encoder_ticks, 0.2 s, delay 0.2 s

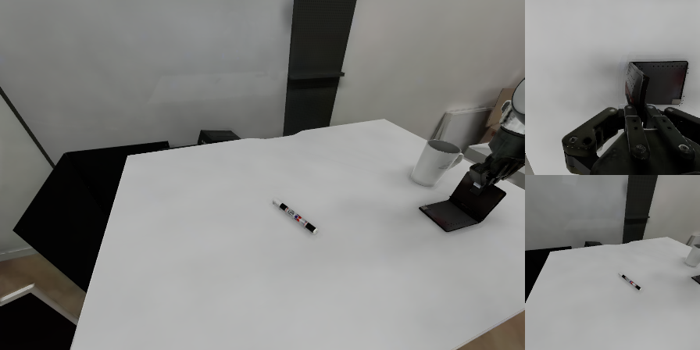R joints -20 23 -9 -133 -1 159 -19, 454 -269 86, -1 -9 -100, 13 99 -9, 10. Camera 284 389 427, 73 -30 -61, -37 -93 2
1823,2313,1947,532,2036,3855,1834,10

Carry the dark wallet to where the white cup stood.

1829,2273,1941,522,2027,3820,1833,0
